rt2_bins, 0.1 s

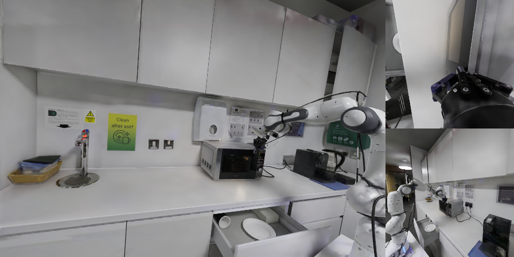R 652 -58 241, 34 9 -94, 93 -17 32, 1. Camera -119 958 480, 86 -50 -9, -49 -87 10

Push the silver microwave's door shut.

0 131 127 128 128 128 128 254
